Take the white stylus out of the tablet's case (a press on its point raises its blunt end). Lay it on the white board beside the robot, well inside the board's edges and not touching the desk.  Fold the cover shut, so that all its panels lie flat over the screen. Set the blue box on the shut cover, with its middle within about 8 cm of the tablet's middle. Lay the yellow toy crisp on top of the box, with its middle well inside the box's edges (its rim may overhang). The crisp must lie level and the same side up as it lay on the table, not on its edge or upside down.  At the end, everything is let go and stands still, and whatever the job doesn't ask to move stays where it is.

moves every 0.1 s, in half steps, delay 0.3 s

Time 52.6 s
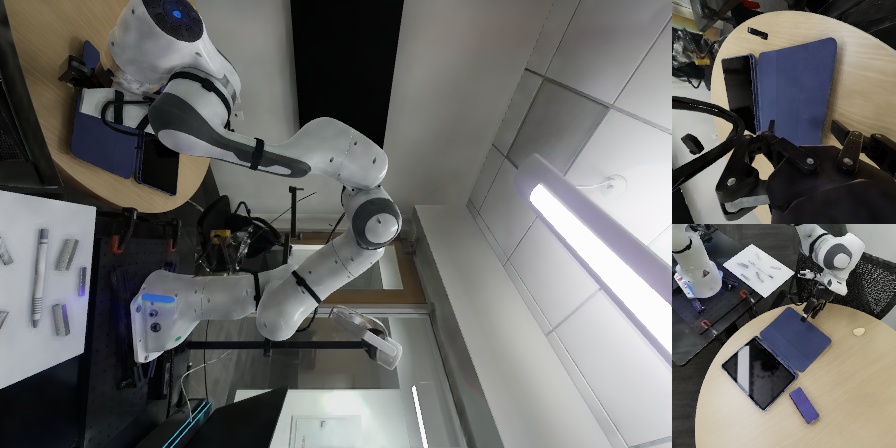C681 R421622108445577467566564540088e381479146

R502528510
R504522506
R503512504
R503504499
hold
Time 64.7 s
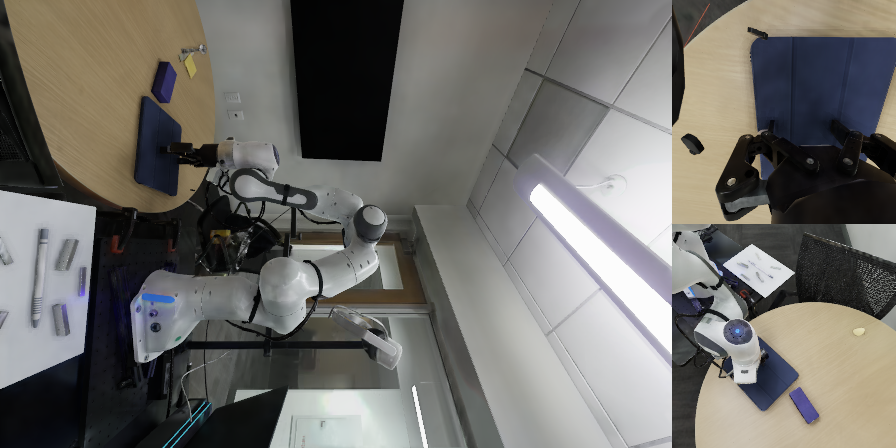C681 R357634072498600502586501550088e321473120

R509508491
R509510491
R509510491
R509512491
R508512493
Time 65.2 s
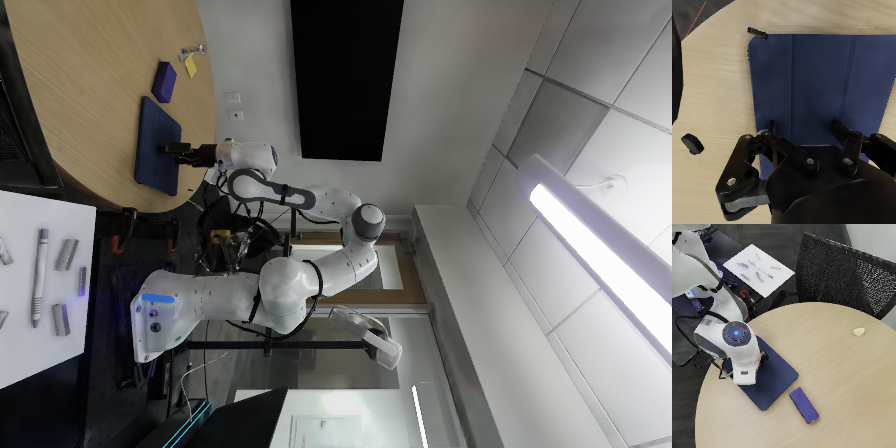C681 R357635072499600502587500550088e321474119

R508512493
R508492493
R508474493
R508436493
R505398494
R499406497
R489426506
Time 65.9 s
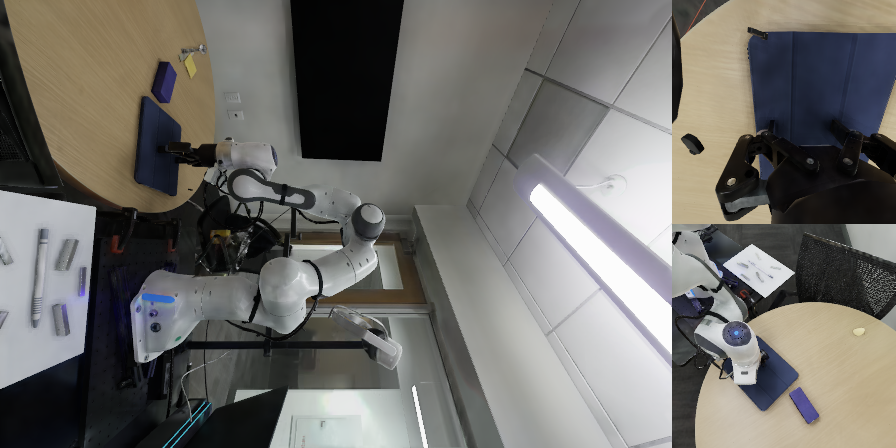C681 R358634071501600501586499550088e321473121

R486456516
R491476518
R495484515
R497484512
R497484507
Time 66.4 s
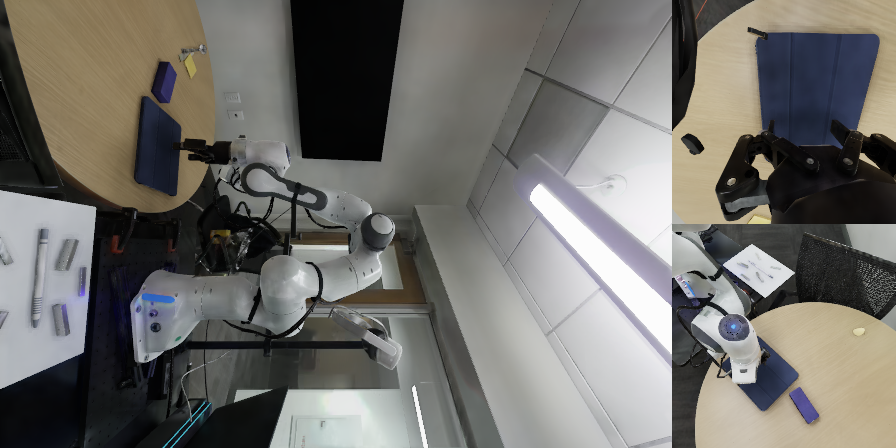C681 R358624069501600500586499551088e319468126

R496486505
R496490503
R499496502
hold
hold
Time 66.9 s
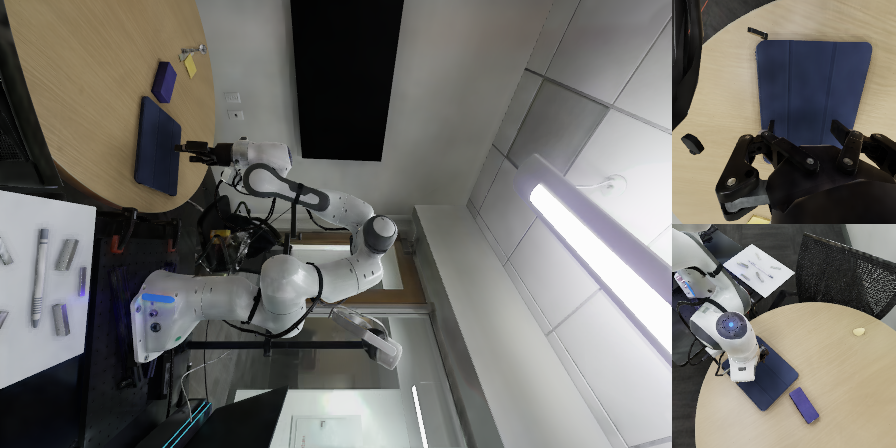C681 R358622071501600501586498551088e319466128

R502504496
R502504496
R502504496
R502504496
R502504496
R502504496
R502504496
R502504496
R502504496
R502504496
R502504496
R503504499
R501502498
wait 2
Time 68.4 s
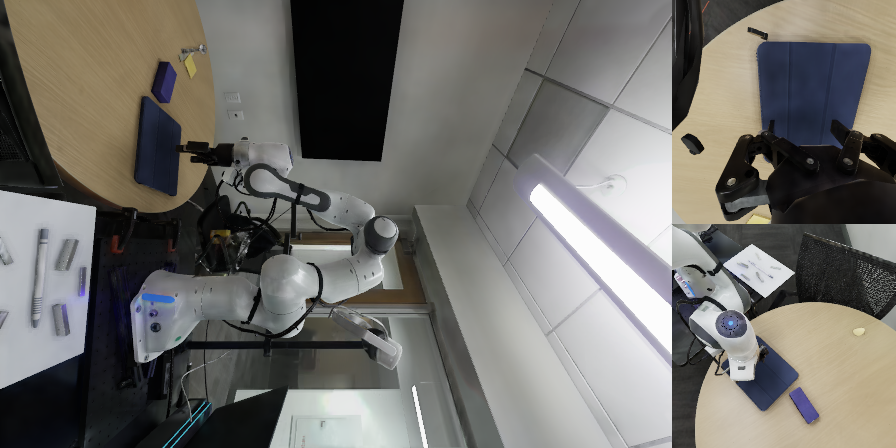C681 R358622071501600501586499551088e319466129

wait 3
R518498480499504502500
R537498458499508502500
R556498438501512503500
R567500428502514501500
R566502429502514501500
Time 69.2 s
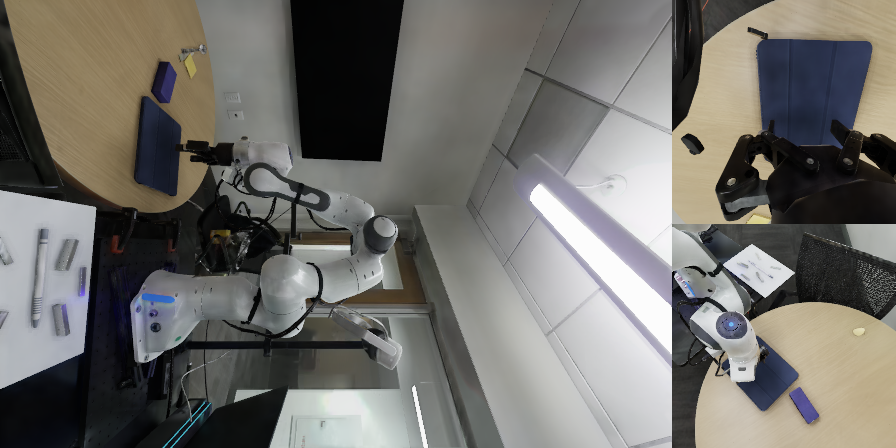C681 R359621069501600500586499551088e320467127

R564506429502516501495
R563506428502516501495
R560506429502516501500
R561506427502516501500
R563506426502516501500
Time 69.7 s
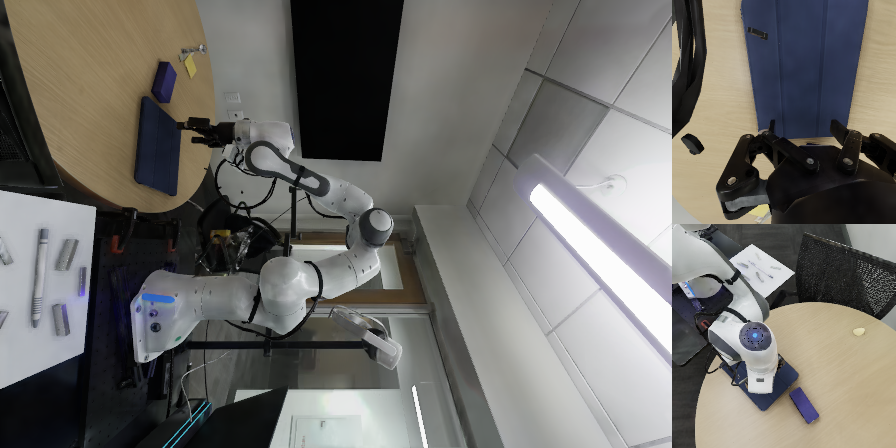C681 R371620056500600500589500545083e324471122

R561508427502516501500
R559508431502516501500
R552508436502516501500
R544508443502514501500
R536508453502512501500
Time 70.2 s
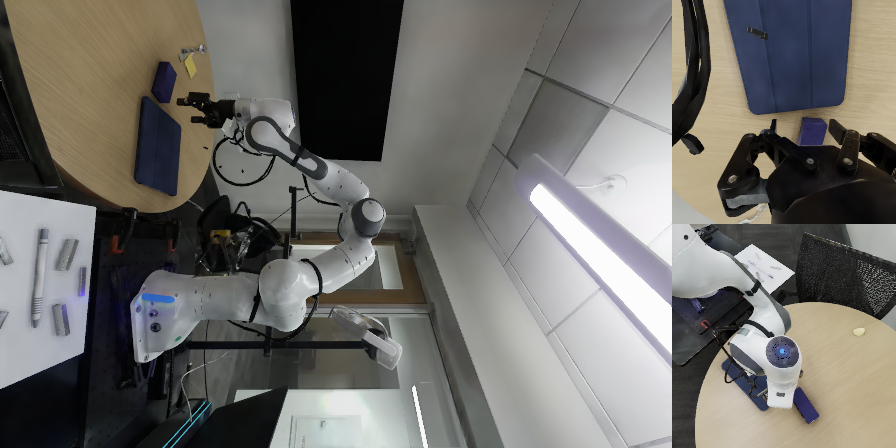C681 R382620043500600500592500539083e329478116

R527508462502512501500
R521508470502510501495
R516506475502510501495
R515506478502508501500
R514504480502508501500
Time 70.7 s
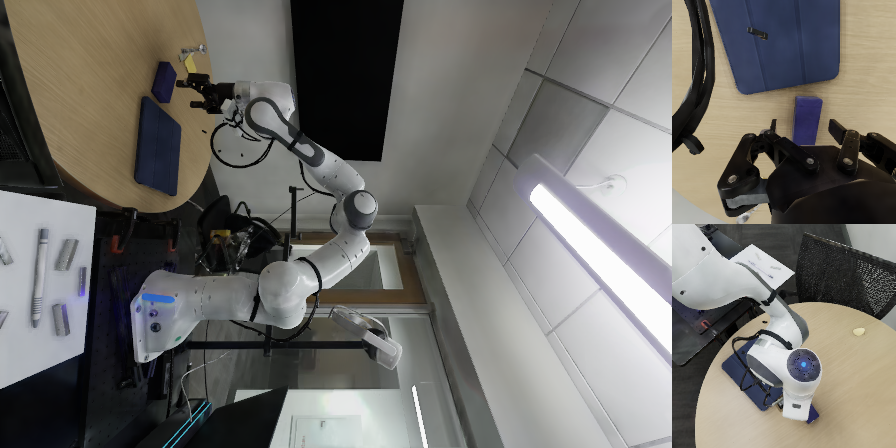C681 R389620035500600500594500534082e333484112

R513504482502508501500
R512504484502508501500
R509504485502508501500
R505504489502508501500
R501504494502506501500
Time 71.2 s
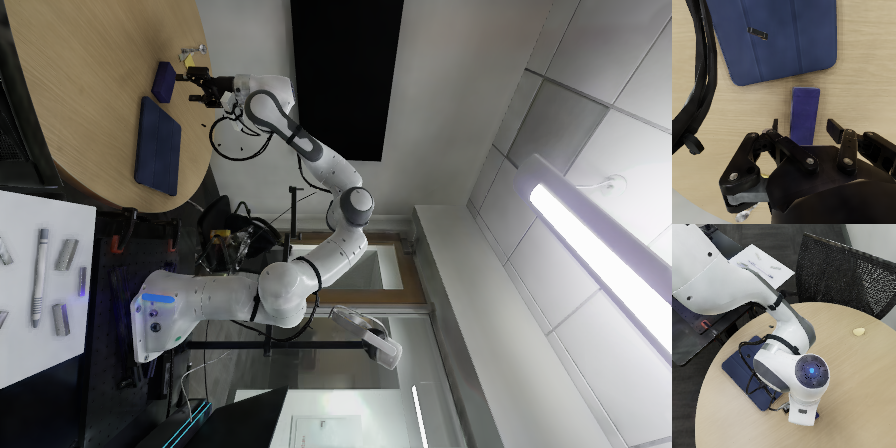C681 R392620031500600500594500533078e335486110

R499504497502506501500
R498504499
hold
hold
hold
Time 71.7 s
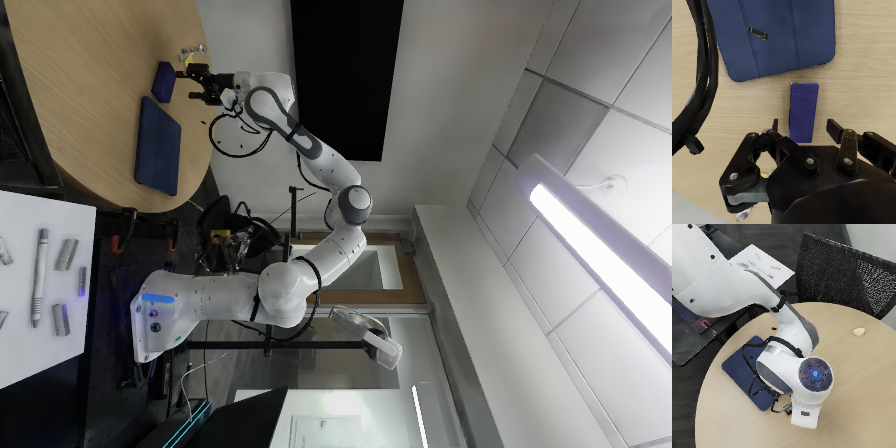C681 R393620030500600501595500532078e335487109

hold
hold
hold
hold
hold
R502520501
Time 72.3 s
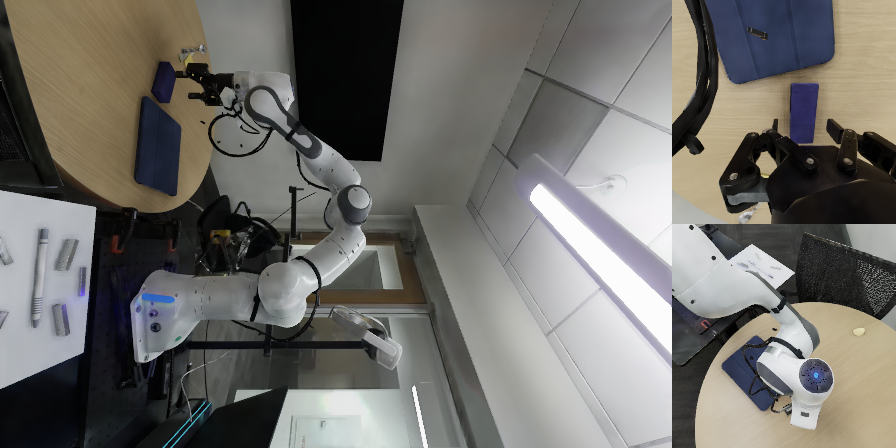C681 R393621030500600501596500530078e336488109

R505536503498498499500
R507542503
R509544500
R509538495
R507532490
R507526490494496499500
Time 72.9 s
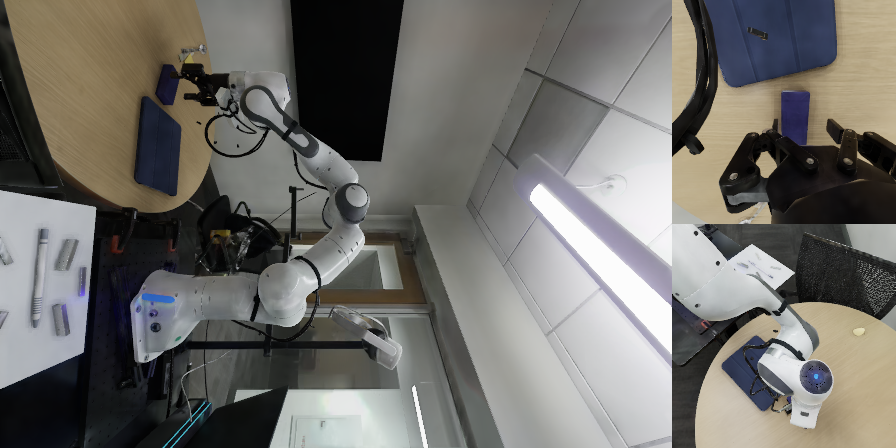C681 R393625032499600503595500530078e337490108

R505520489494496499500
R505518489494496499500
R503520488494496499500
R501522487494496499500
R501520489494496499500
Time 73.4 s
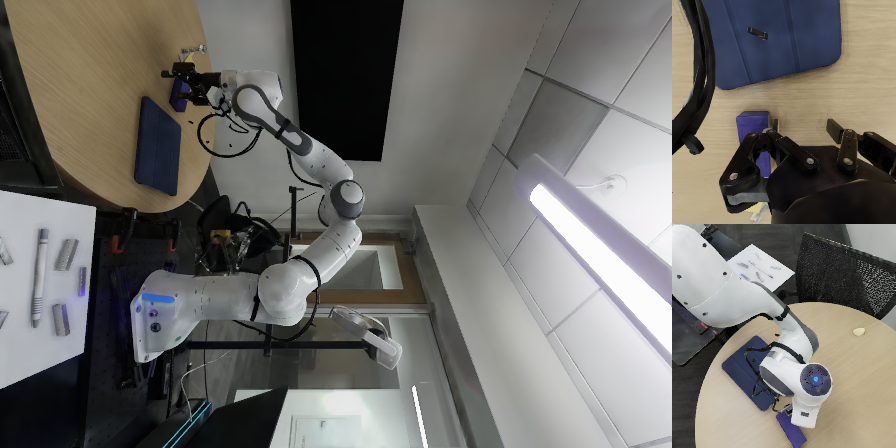C681 R394630032499600503595500530078e338493106

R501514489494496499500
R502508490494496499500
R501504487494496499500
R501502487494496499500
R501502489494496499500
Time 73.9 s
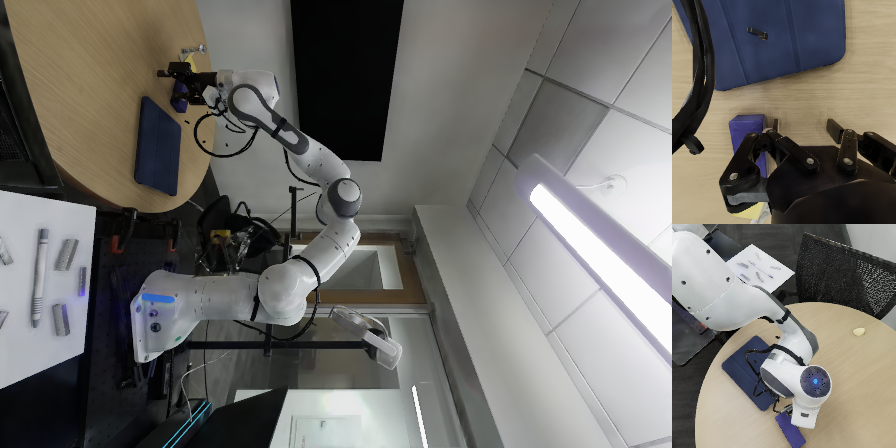C681 R394633032499600504596499530078e339495106

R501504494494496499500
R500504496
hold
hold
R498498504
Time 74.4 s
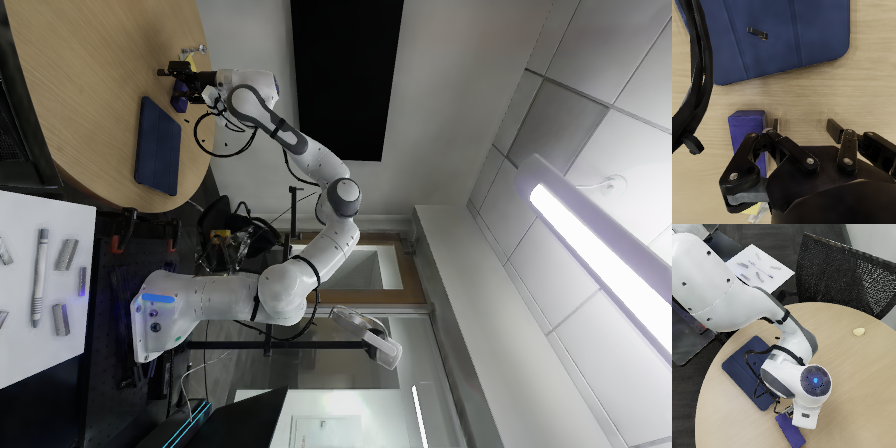C681 R394633030500600501595500532078e339495105

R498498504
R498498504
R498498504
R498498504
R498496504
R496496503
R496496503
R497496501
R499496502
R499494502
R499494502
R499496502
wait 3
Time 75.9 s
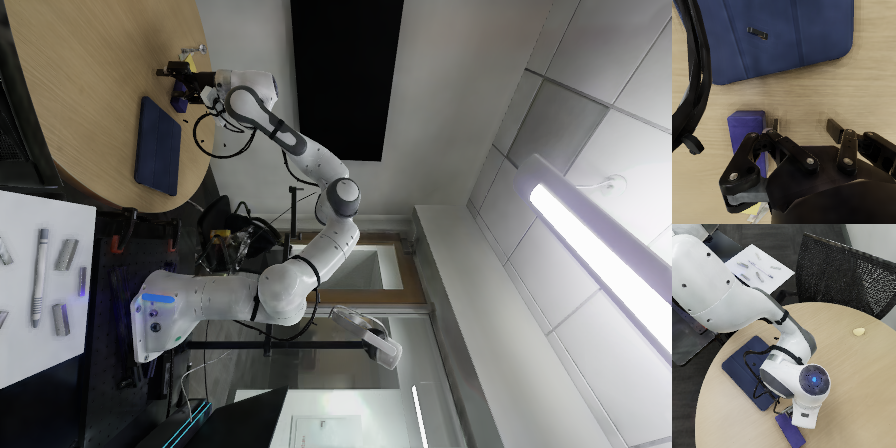C681 R394633031500600500595500531078e338495105

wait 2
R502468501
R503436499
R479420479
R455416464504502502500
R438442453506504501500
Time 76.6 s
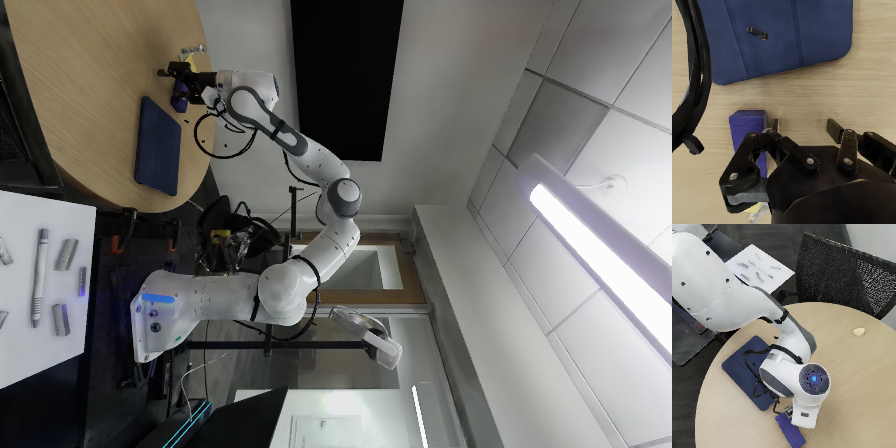C681 R394632030500600500595500531078e338494106

R439470451507502499500
R452492456508500497500
R469506463508500497500
R485510471508500497500
R493514472506498496500
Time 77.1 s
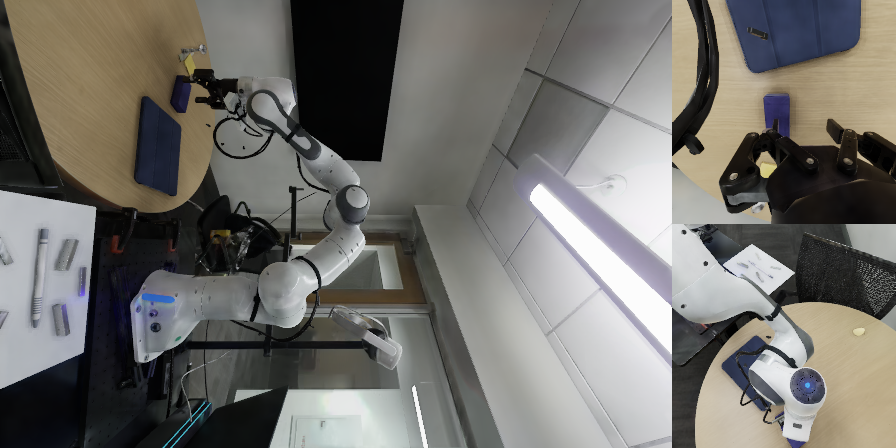C681 R383619021498600497596503529078e334489108

R497516474507498494500
R496516476507498494500
R495516478506498496500
R495514478506498496500
R495514478508498497500
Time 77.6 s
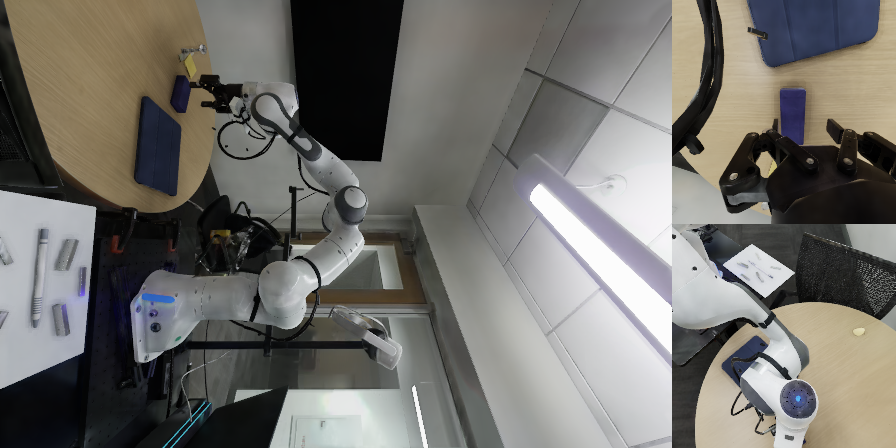C681 R379619017498600498596503528078e331490107

R495514478508498497500
R500514482506498496500
R504514486506498496500
R509514491506498496500
R508514493506498496500
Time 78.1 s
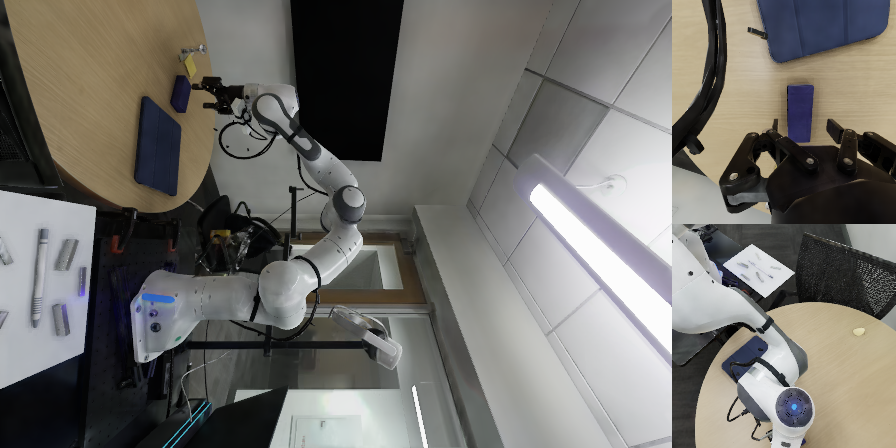C681 R376619015498600498596503528078e331491107

R510514493506498496500
R510514493506498496500
R508512493506498496500
R506510492
R505506494
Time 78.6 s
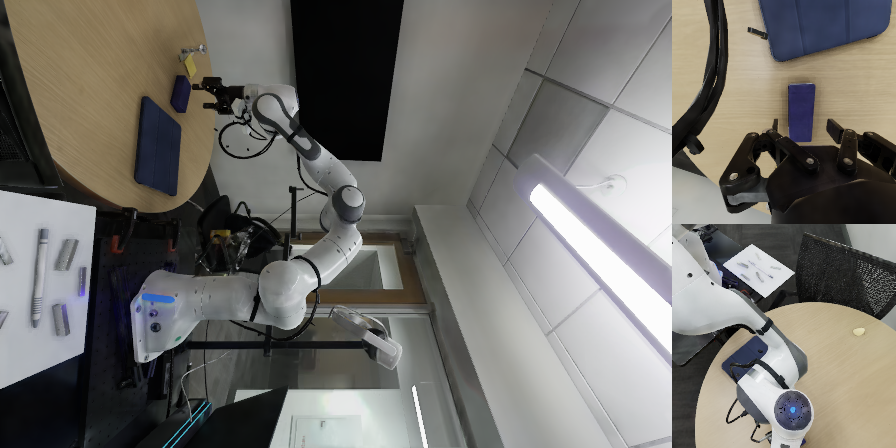C681 R376619015499600499596501528078e331492106

R504502497
hold
R499496502
R497496501
R495496502
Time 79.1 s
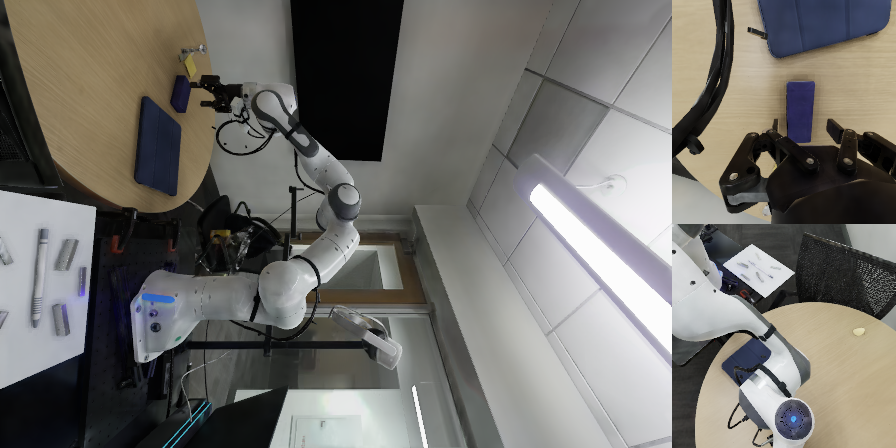C681 R377621013500600501596500529078e331495105

R496496503
R496496503
R498496504
R498496504
R498496504
R498496504
R498496504
R498496504
R498498504
R498498504
R498500504
R498500504
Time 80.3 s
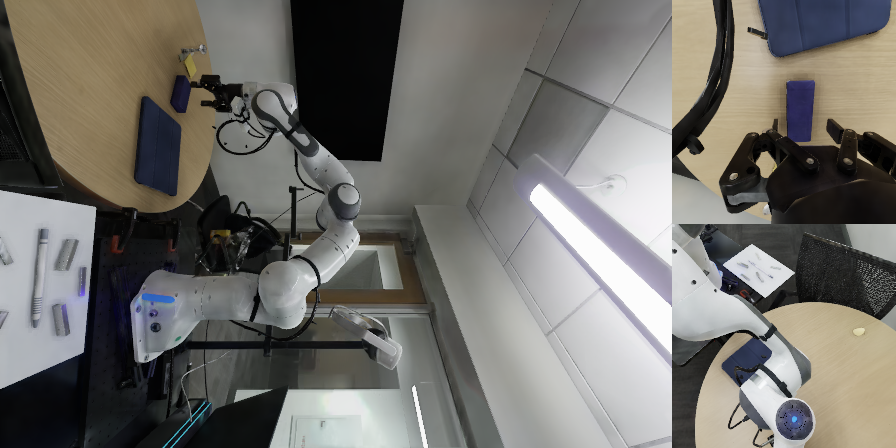C681 R377621013500600501596500529078e331494105

hold
hold
hold
hold
hold
R499520502
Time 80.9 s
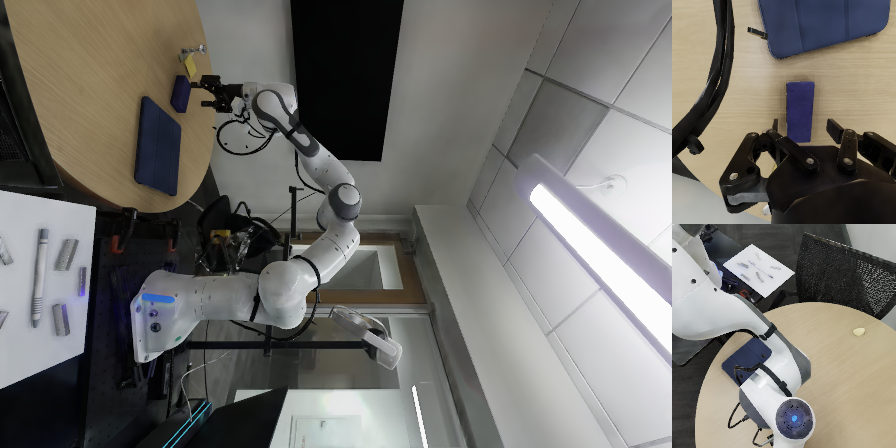C681 R377621014500600501596500529078e331494105

R498536504500496500500
R499544502
R504548497
R509550491496494498500
R510548487495494497500
R511544485494494499500
R510536483494494499500
R510534483494496499500
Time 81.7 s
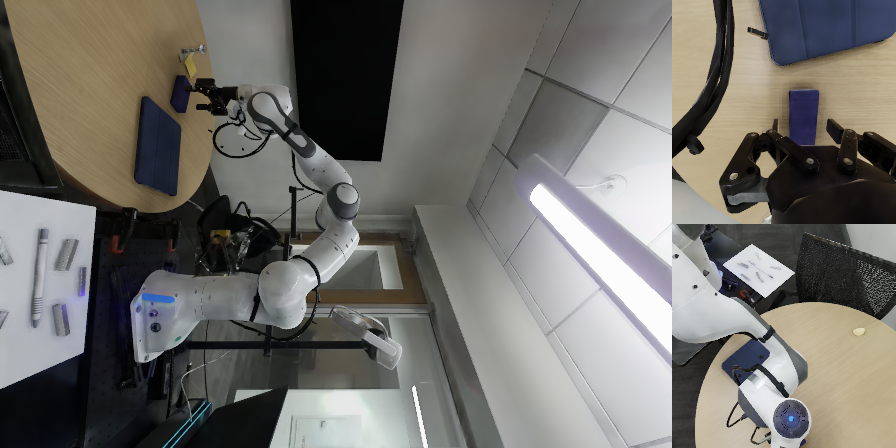C681 R375626016499600503595500530078e331496104

R511534481494496499500
R509536480494496499500
R509534480494496499500
R510528478496496500500
R510524478495496502500
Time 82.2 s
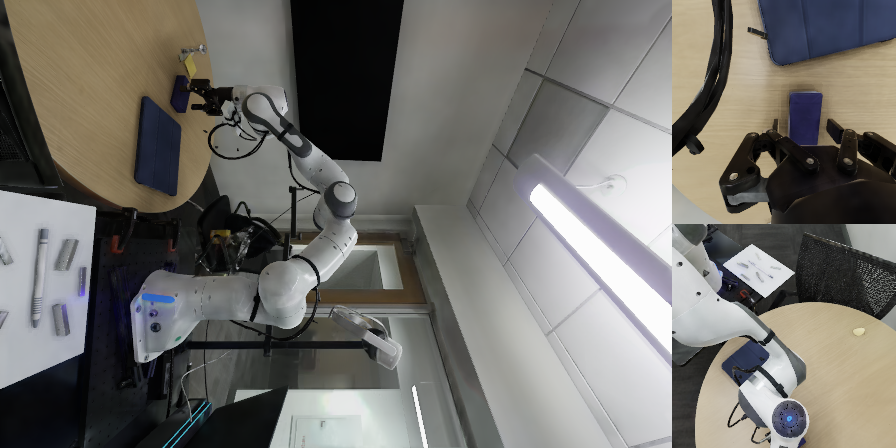C681 R375629017500600503595499530078e331497103

R511520476493496501500
R511518476493496501500
R511518476493496501500
R509518480496496500500
R505514485
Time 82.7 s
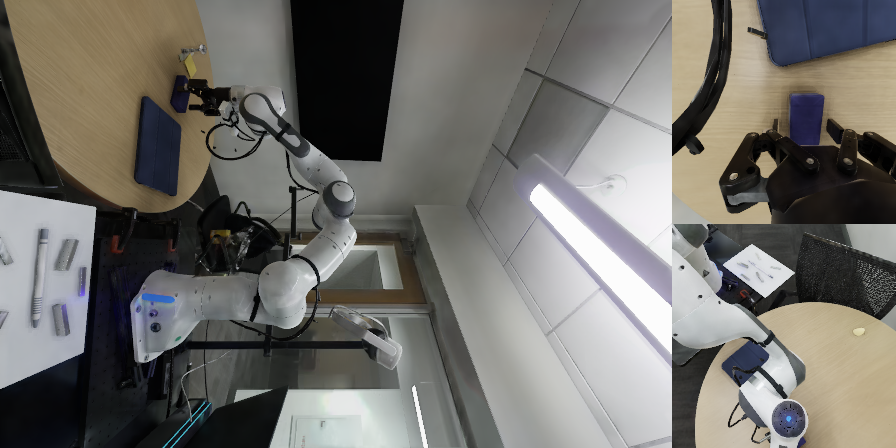C681 R375631017500600503595499531078e331499103

R502508490
R501502494
hold
R499496502
R500496504
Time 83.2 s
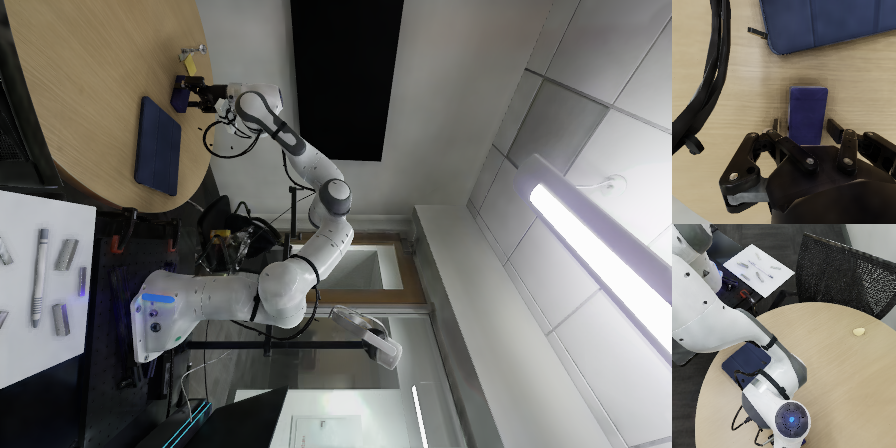C681 R377634014500600501595500532078e332501102

R500496504
R500496504
R500496504
R500496504
R500496504
R500496504
R500496504
R500496504
R500498504
R497498505
R497498505
R497498505
R497498505
R496498503
R496498503
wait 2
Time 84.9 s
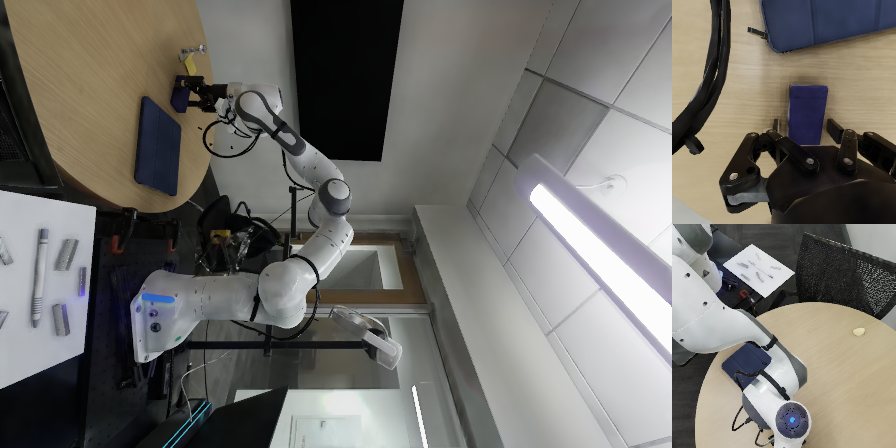C681 R377633014500600501595500532078e332502102

hold
R500500500500500500460
R500500500500500500460
R503500499500500500460
R503500499500500500460
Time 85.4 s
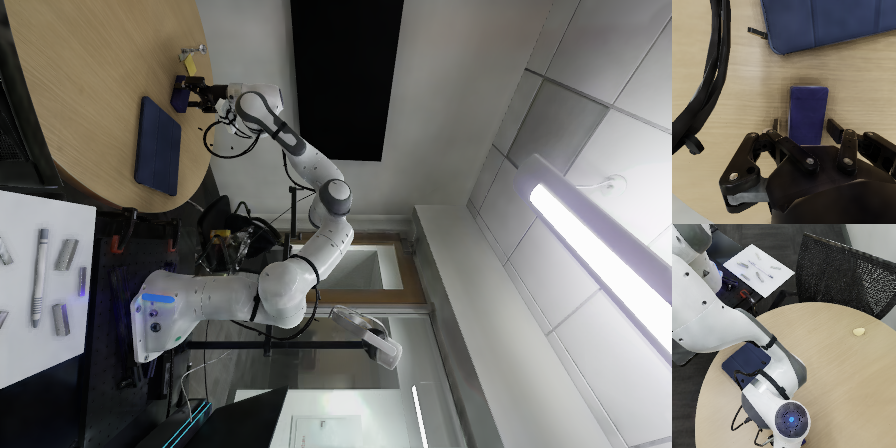C681 R376633014500600501595500532075e332501102

R503500499500500500460
R503500499500500500460
R502500501500500500460
R502500501500500500460
R502500501500500500460
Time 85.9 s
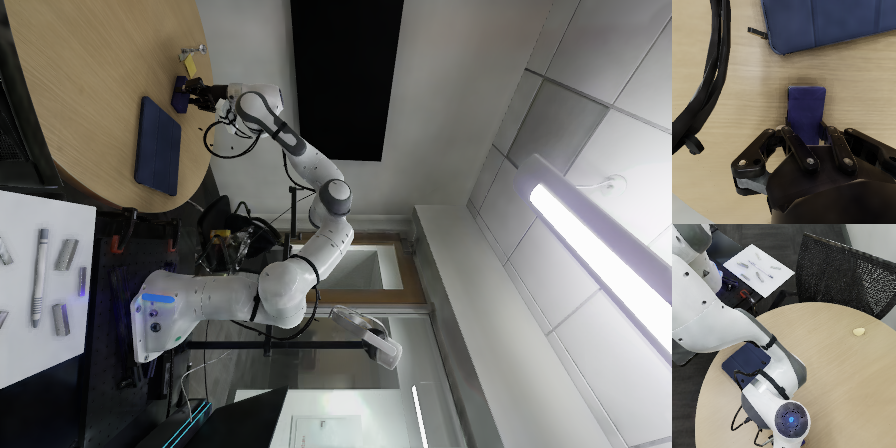C681 R376633014500600501595500532044e332501102

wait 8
R498470504
R498442510
R490430535
R484428563
R479442574
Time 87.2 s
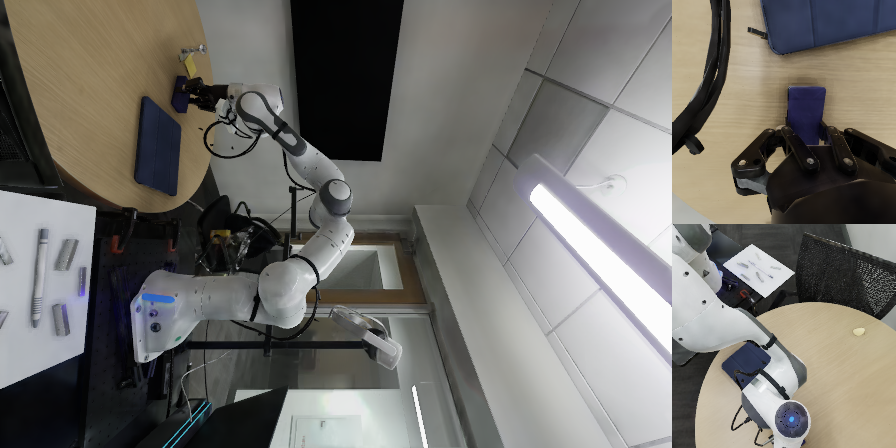C681 R377631014500600500594500533044e332499103

R474462589
R475478595499506497490
R477490602500506496490
R483492578498506495490
R482490576497506496490
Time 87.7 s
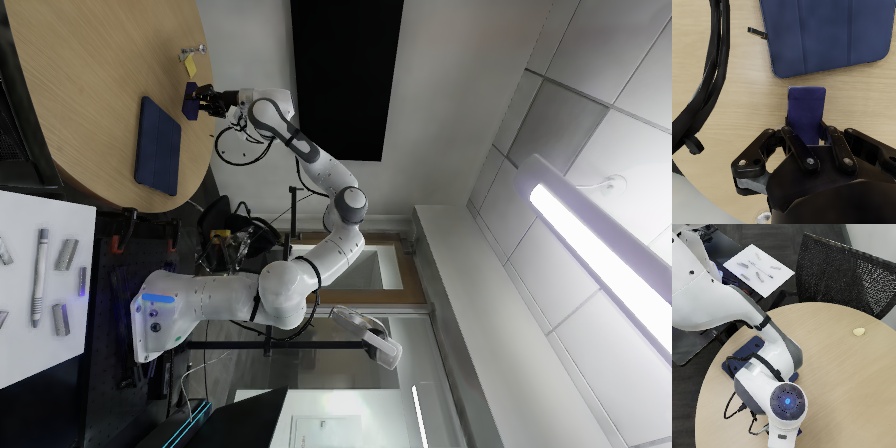C681 R374622025498600501594502535044e330487109

R481488577497506496490
R480488585497506496490
R485486566497506496490
R484486568495506497490
R482484571495506497490
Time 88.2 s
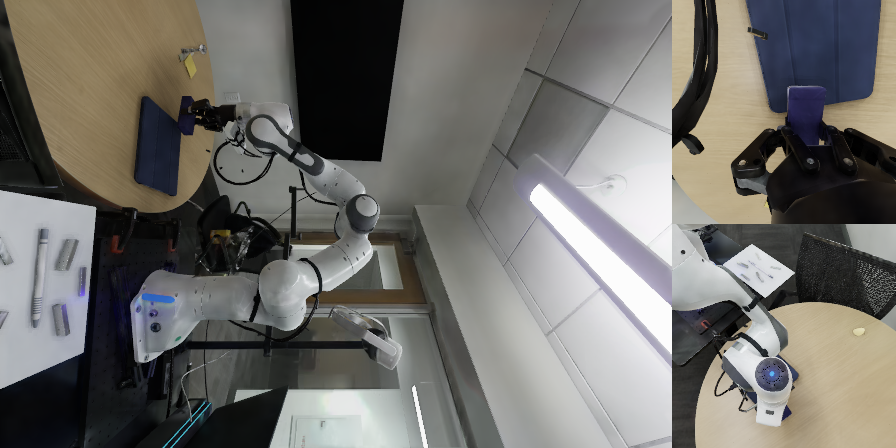C681 R370623040498600503594501535044e328479115

R481486582495506497490
R483486560495504497490
R481490560495504497490
R481496560495504497490
R481500560494504499490
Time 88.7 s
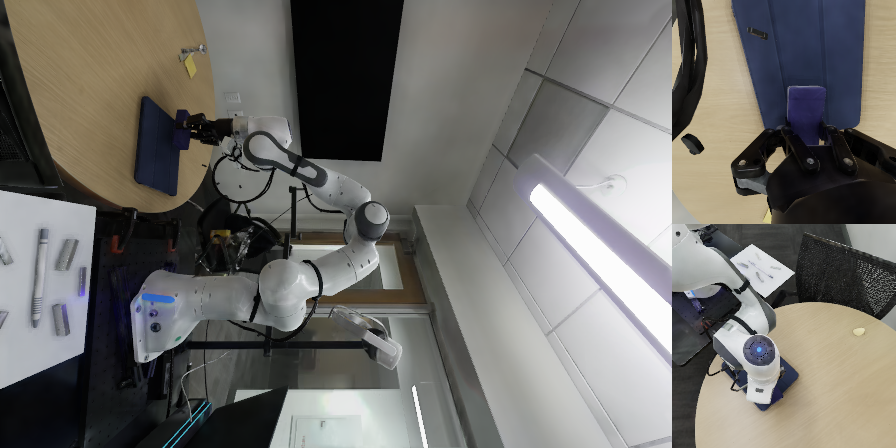C681 R367623057499600503594500534044e327472121

R485500542492504498490
R488502530492504498490
R492504521492504498490
R494506517494502499490
R498504514493502501490
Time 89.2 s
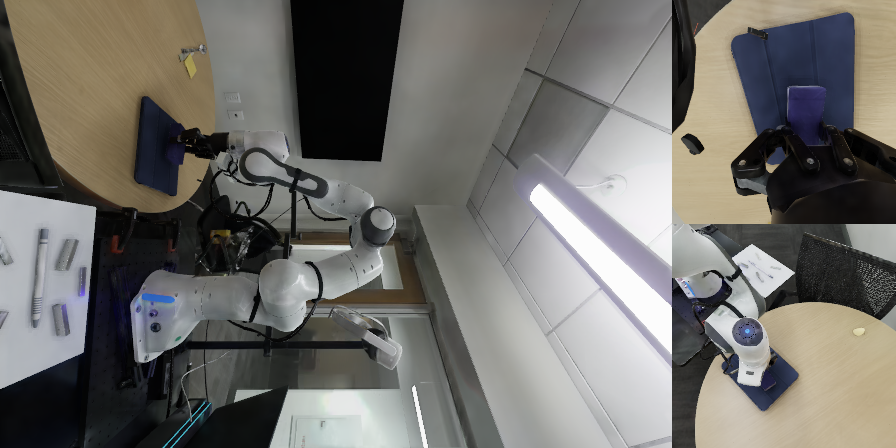C681 R363625069499600504594499533044e327468125

R501502507493502501490
R503498499491502500490
R504500491492502498490
R504504486492502498490
R503508484494502499490
